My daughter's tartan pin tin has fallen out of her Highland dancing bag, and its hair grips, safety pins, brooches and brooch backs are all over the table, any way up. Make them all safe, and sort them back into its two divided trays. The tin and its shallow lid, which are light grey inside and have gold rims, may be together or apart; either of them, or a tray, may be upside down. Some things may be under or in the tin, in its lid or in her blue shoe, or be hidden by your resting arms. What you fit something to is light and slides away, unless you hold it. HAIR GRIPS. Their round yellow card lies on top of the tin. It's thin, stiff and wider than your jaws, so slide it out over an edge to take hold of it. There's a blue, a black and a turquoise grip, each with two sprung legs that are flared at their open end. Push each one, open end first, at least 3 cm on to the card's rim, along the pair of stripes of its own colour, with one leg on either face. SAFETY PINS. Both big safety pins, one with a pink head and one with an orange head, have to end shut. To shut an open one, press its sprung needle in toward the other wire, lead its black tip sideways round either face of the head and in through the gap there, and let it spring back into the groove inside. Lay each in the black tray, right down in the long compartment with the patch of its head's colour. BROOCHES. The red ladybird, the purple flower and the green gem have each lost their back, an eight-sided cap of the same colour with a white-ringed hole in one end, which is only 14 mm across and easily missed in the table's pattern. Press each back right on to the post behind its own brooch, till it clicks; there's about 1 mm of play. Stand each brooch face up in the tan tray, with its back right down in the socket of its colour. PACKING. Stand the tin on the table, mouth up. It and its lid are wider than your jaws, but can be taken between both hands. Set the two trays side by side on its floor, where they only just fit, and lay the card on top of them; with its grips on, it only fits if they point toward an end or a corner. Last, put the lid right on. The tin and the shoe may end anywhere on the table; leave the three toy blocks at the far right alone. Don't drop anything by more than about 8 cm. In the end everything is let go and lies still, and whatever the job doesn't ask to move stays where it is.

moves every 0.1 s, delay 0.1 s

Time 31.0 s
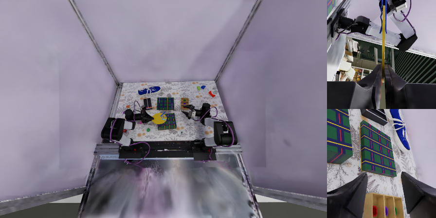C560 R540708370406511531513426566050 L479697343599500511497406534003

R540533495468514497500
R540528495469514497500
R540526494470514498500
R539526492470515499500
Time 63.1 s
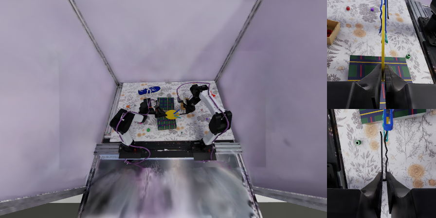C560 R544700355446582483500521598008 L506706357600501495496475403003

R492502506505496499493
R492502505504496500493
R493501506503497502493
R493500506503498503493
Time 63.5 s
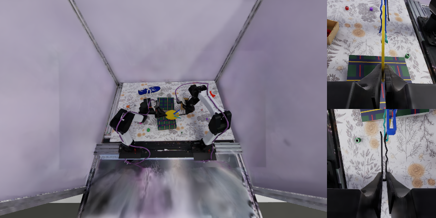C560 R544701355450584482498520598008 L506706357600501495495475403003

R493500506503498503493
R493500506503499503493
R493500506502499503493
R493500506502499503493
R493500506502499503493
R493500505502499503493
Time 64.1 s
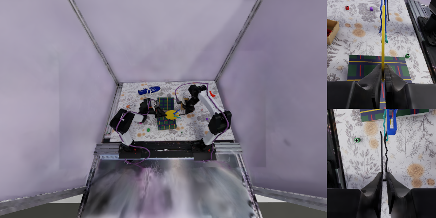C560 R544701355450585482498519598008 L506706357600501495495475403003

R494499505502499503493
R494499504501499503493
R495499503
R495499503
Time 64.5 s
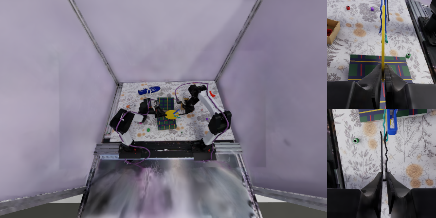C560 R543701355449585483498519598008 L505706357600501495496475403003

R495499503
R495499503
R495499503
R495499503
R495499503
R495500503
R495499503
R495499503
R498499503500501502493
R501499503499502502493
R502499503499503503493
R505498503498504503493
R508498501496505503493 L501500498
R508498500496505502493 L501500497
R507498498496504501493 L500501496
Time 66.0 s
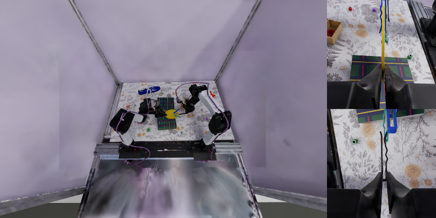C560 R544701356448584484499518598008 L506706358600501497497475403003

R506498497497503500493 L500501496
R506498497497502500493 L500501496
R506498497497502500493 L500501496
R506498497497502500493 L499501497
R505498497497502500493 L499501497
R504499497 L499501498
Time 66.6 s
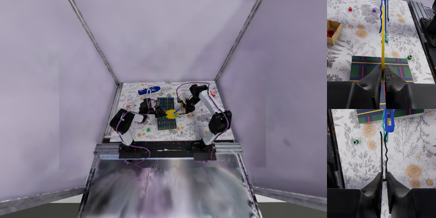C560 R544701356446582483500520598008 L506706357600501497497476403003

R503499498
R504500498
R506501499500500497493 L498501503
R506502500500500497493 L498501503
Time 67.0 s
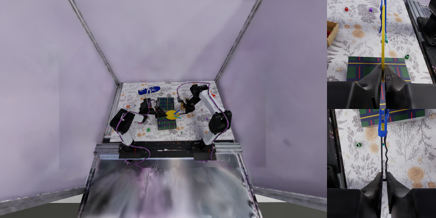C560 R543700356444581482500521598008 L506706356600501494495476403003

R506502500500500497493 L498501503
R505502501500500497493 L498501503
R505502501500500497493 L498501502
R504502500500500497493 L499501502
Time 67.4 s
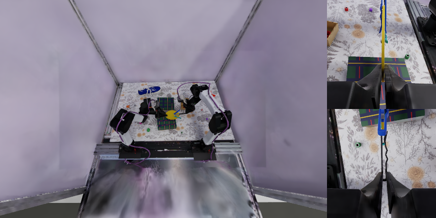C560 R543700356444581482500521598008 L506706356600501494495476403003

R504502500
R503501500
hold
hold
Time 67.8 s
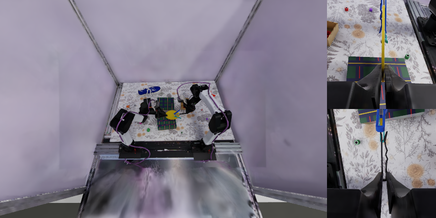C560 R545700356446582483501521598008 L506706356600501494495476403003

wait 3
R499499498
R499499497
R499499497
R499499497
R499499497
R499499497
R499499497
R499499497
R499499497
R499499497
R499499497
R500499498
R500499498
R500499498
R500500498
R500500498
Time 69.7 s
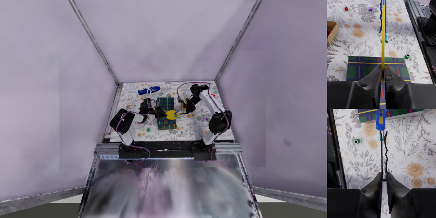C560 R545700356446583483501520598008 L506706356600501495495475403003

hold
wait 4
R496501500500499501493
R493501500500498501493
R493501500
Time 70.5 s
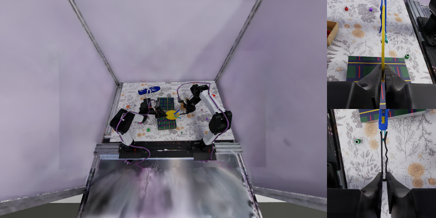C560 R545700356446582483501521598008 L506706356600501495495475403003

R492502501501497500493
R491503502502497500493
R492503503502497500493
R494503503
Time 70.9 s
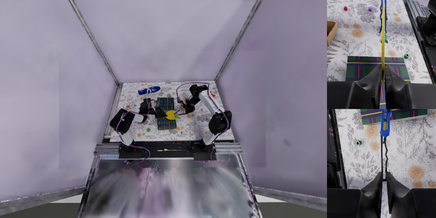C560 R543700355446582482499520598008 L506706356600501494494475403003

R496503503
R497502503
R497502503
R498502503
R498502502
R498502502
R498502502
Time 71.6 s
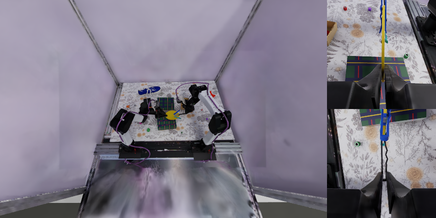C560 R542700355446582482498519598008 L506706356600501494494475403003

R499502502
R499502502
R499501502
hold
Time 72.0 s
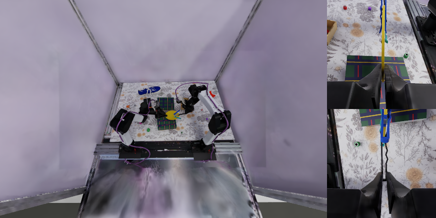C560 R542701355446583482497520598008 L506706356600501494494474404003

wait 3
R497500500499503501493
R493502499499505502493
R489502499499505502493
R486503498499503502493
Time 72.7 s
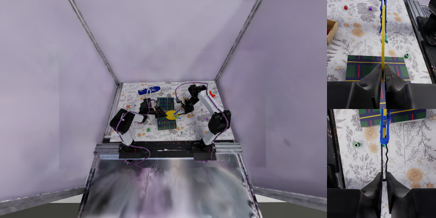C560 R541701356446583482499520598008 L506706356600501495495474403003

R486503497499502502493
R491502496498502502493 L500500498
R492503496498502502493 L500500497
R492503496498502502493 L500501497
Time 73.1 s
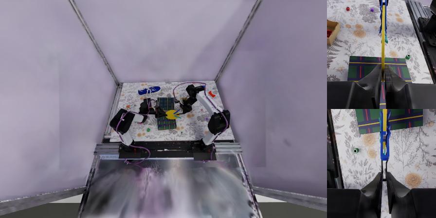C560 R538702356446583484500519598008 L506706357600501496496475403003

R490504496 L500500497
R489503496 L499501498
R492503496 L499501498
R495503497 L500501498
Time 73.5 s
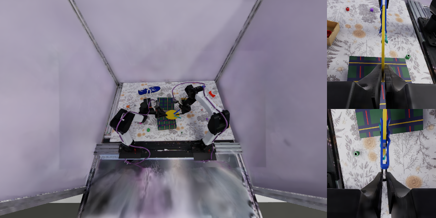C560 R536702356446582484500519598008 L506706357600501495495475403003

R497503497
R498503497
R498503497
R498503497
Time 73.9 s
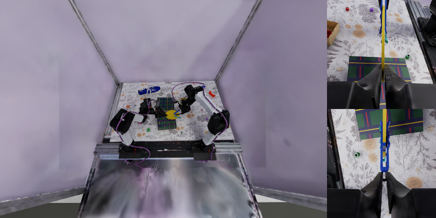C560 R535702356446582484501520598008 L506706357600501495495475403003

R498502497
R499501498
hold
hold
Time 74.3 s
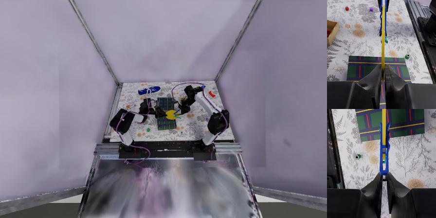C560 R535703355444581483501521598008 L506706356600501495495475403003

R501498499
R501498499
R501498499
R501498499
R501498499
R501498499
hold
R500498499500500500517
R500499500500500500517
R500499500501500500516
hold
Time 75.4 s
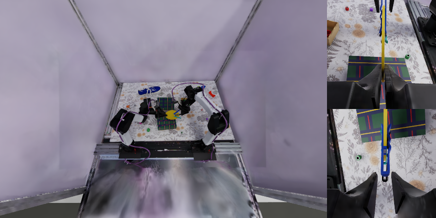C560 R534703355444581483501521598023 L506706356600501495495475403003

R501499501
hold
hold
R511499502500500499516
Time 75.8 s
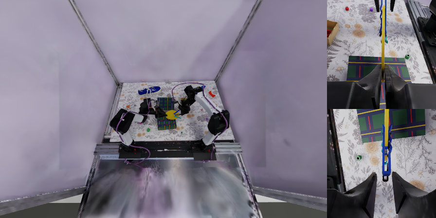C560 R534703355444581483501521598024 L506706356600501495495475403003

R520498502500501499516
R527496502500501499512
R531495502
R523495501 L496495507493497500498
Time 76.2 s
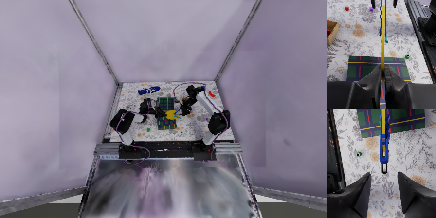C560 R538702355444581484503522598040 L506706356600501495495475403003

R513497500501497499500 L493491514486494500498
R506498500502497499500 L491489520479491500498
R504498501502497500500 L489488525475489500498
R503498502 L490490528474489500498
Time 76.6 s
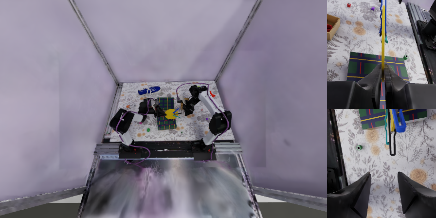C560 R542702355444581483503522597040 L504705359600501499499465407003

R503498502 L490492529473488500498
R503498503 L490496531473488500497
R503498503 L490501531471488500498
R502498504 L490505532471488500498
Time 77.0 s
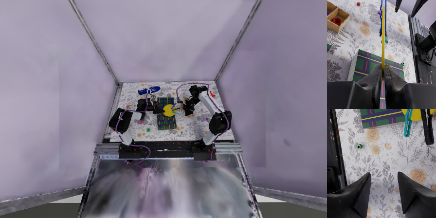C560 R542701355444581482500522598040 L501703366600502509508445417003

R501499503 L490510532469488501498
L489513532469488501498
L489513532469488501498
L489515532470488500498
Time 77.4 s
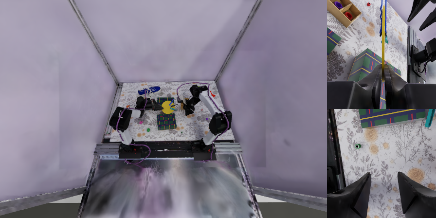C560 R543701355444581483500521598040 L497704374598505518516427434003

L489516532470488500498
L489517531470488500498
L488517531470488500497
L488518531470488500498
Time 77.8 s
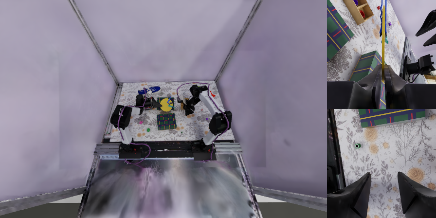C560 R543701355444581483500520598040 L494708382596511526522413457003

L488520530470488500498
L489523529470488500497
L489525527471489500498
L492519520478491500498
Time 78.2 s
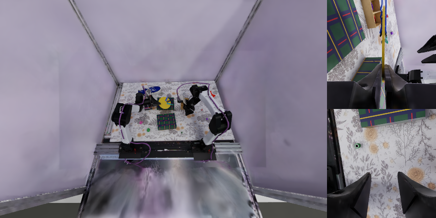C560 R543701355444581483500520598040 L490713391592520534526405486003

L493519517480492500498
L494518514483493500498
L495517515484494500498
L495517515485494500498
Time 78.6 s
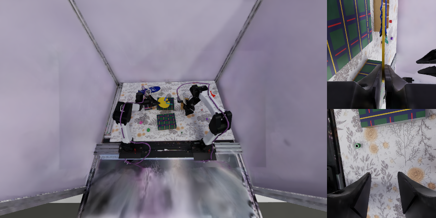C560 R543701355444581483500520598040 L489717394590525535527404501003

L495513511489495500498
L497511508493497500498
L498511506496498499498
L499511506497498499498
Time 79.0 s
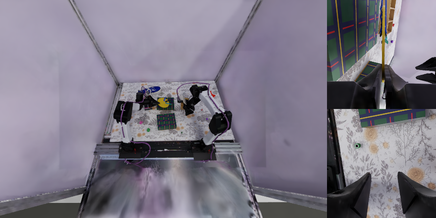C560 R543701355444581483500520598040 L488720396589529536527404510003

L499512506497499499498
L499511507
L499508507
L499505507
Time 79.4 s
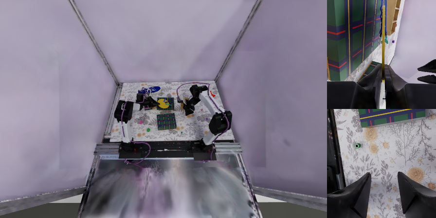C560 R543701355444581483500520598040 L488724396588531535527405514003

L499501507
L499500507
L499500507
L499500507
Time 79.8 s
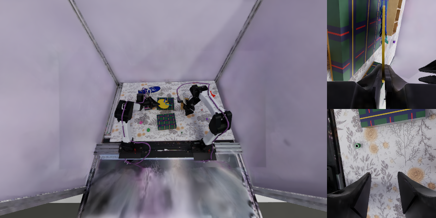C560 R543701355444581483500520598040 L488725396588531535527405514003

L499500506
L499499504
hold
hold
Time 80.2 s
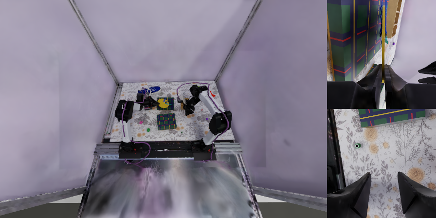C560 R543701355444581483500521598040 L487725397588530536527405513003

hold
hold
hold
L503502499497500507534
L505504499495500513534
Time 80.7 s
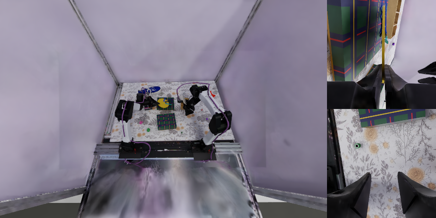C560 R543701355444581483500521598040 L487725398588530537526405513005

L506507499492500520528
L504509496491500524500
L504508492489500526500
L502508490489500527500
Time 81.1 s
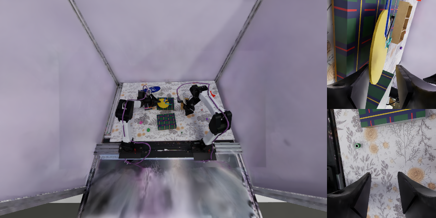C560 R543701355444581483500521598040 L489727401582546534541411519036

L500508489488500528500
L498509488488500529500
L497511486488500529500
L496515484486500530500
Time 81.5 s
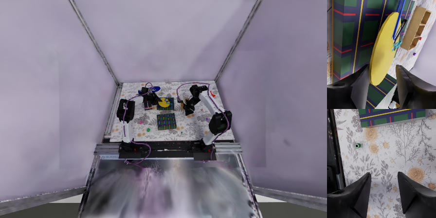C560 R543701355444581483500521598040 L491726403572562532557421524036

L487520480487499524500
L478523478488499518500
L471520474490499512500
L471511474492500509500
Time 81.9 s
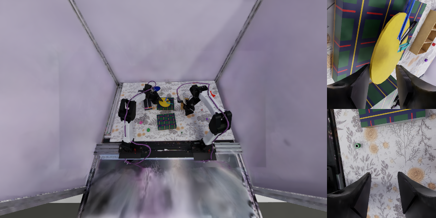C560 R543701355444581483500521598040 L490727402560575528569434529036

L471496476494500507500
L473478477496501506500
L471473469498502505500
L467475460499502504500
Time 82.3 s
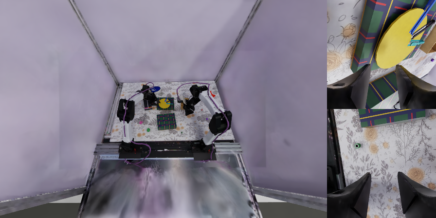C560 R543701355444581483500521598040 L484727399557578525571437533036

L464483454499503504500
L463495449502506508500
L464501450507509512500
L475503458507509511500
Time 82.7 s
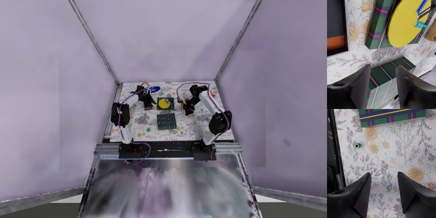C560 R543701355444581483500521598040 L473721388555579527574439529036

L474503464511510513540
L472504470515511515540
L468509467517512518536
L466508467519513519509
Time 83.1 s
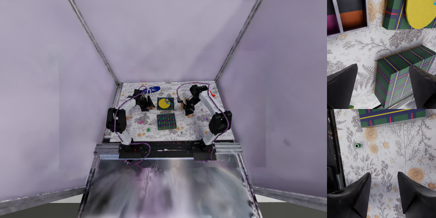C560 R543701355444581483500521598040 L468722380551581530580443517076

L467507471520513520506
L467508473521513520500
L468510474520513520500
L469512474520513520500
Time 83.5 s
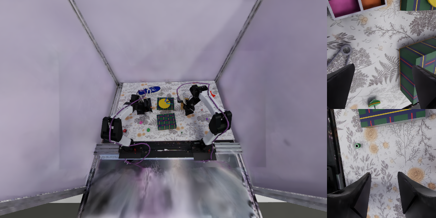C560 R543701355444581483500521598040 L461722371544581540588453497083

L469512476520513520500
L470513477520512520500
L477510485514509516500
L479510487513508515500
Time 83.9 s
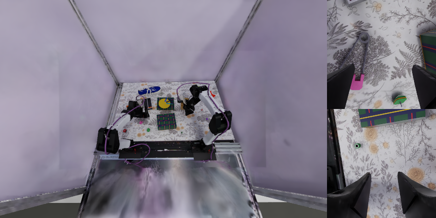C560 R543701355444581483500521598040 L454724364538578551593469479083

L480511489512507515500
L480514484511507514500
L483511486508505512500
L486509491508504511500
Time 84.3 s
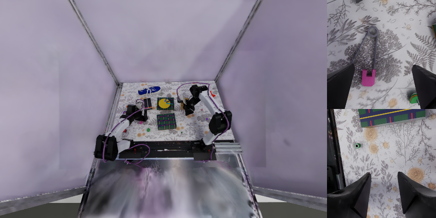C560 R543701355444581483500521598040 L450725361535574557593480469083

L487511492506504510500
L486514489506504510500
L487514488506504510500
L487513489506503510500
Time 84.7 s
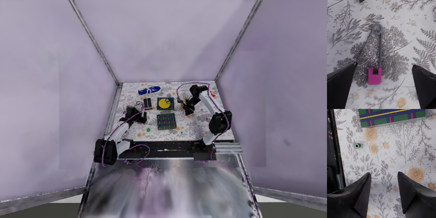C560 R543701355444581483500521598040 L448727359533571562592489463083

L487512490505503509500
L490510492503502508500
L491510493501501506500
L492509494500500505500
